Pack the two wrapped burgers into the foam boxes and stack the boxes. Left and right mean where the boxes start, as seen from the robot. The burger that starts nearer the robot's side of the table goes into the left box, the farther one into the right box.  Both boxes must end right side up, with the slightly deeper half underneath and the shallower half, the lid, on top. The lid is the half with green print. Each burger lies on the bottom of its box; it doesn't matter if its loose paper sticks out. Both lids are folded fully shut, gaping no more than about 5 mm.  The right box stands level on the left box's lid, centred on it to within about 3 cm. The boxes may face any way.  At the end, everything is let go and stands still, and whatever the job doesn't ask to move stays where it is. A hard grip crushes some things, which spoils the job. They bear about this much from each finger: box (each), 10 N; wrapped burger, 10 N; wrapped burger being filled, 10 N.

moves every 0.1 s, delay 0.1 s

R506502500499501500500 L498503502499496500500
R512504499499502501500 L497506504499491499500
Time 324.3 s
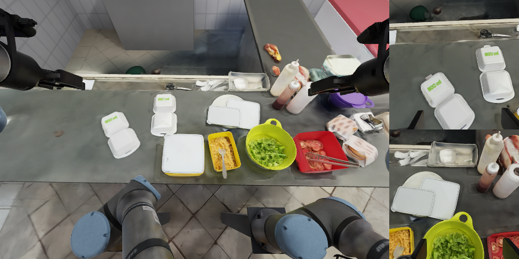C563 R592588326501589546600498501087 L411584329500587549600502497088

R527509498497506501500 L492514509498480499500
R541514497495509501500 L489521513496469498500
R562521496492513501500 L483531519495454497500
R578527495490517502500 L479539524493442496500
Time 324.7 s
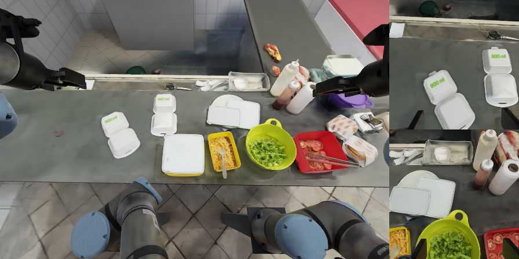C563 R598590325503590544600499497087 L409587331493588547599501511088

R592531494489520503500 L476546528493431495500
R601533493488522503500 L474550531492425494500
R607535492488523504500 L473553533493420493500
R610536492488523504500 L472554535494416492500
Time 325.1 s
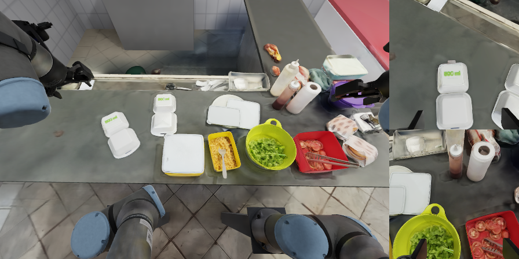C563 R619597324507594534598499481087 L404597337477592533581499558088

R611537491488523505500 L472556537495413491500
R612537491488523505500 L471559537496411490500
R612538491488523506500 L471561538497409489500
R612538491488524506500 L471562538499407489500
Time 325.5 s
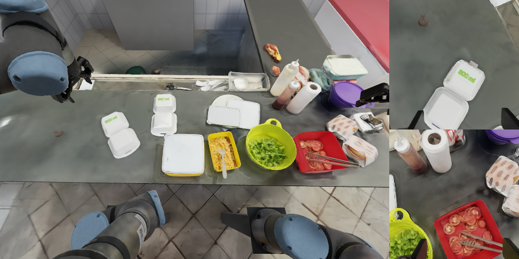C563 R642604323509597524594500465087 L398607343470594514539499592088

R612538491488524507500 L471563539501407489500
R612538491488524507500 L471563539502406489500
R608540491489523508500 L471563539505407489500
R605542491490522508500 L471562539506408490500
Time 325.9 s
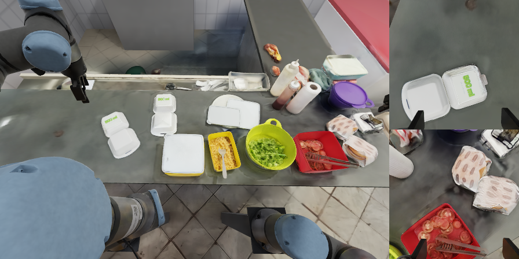C563 R669613321508599513585500447087 L392621352477597494470499596088

R592550492491519507500 L471560538508410492500
R580557493493517506500 L472558538509412493500
R559569495494513505500 L472557537510415496500
R542579496496509504500 L473556537511417498500
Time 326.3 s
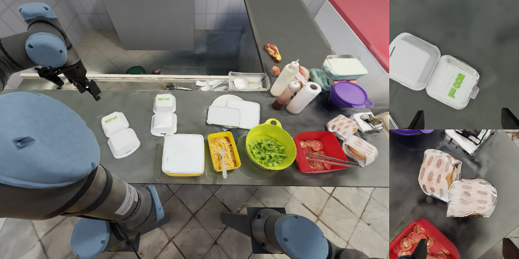C563 R695626319502600503573500432087 L384637362494599488408499540088

R526586498498506502500 L475558534510423500500
R515592498499503501500 L477561531509430501500
R507586498 L481564525508443501500
R503579499 L485567520506454501500
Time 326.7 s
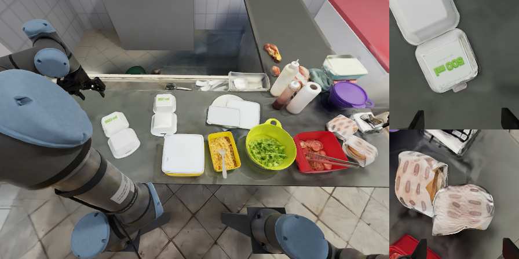C563 R703643318500600500569500428087 L379649369500600494402499482088

R501562499 L490564513504469501500
R500547499 L494560508502480500500
R500531499 L497548504501489500500
R500519499 L499538501501494500500
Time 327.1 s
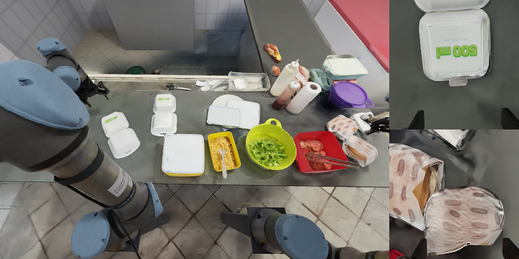C563 R703662318500600500569500427087 L375666374500600499415500448088

R500510499 L499525500
R500505500 L500516499
R500503500 L500509499
L500505500
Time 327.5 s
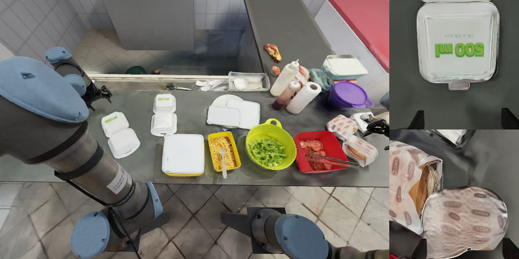C563 R703665318500600500569500427087 L375672374500600500417500445088

L500503500
L500502500
hold
hold
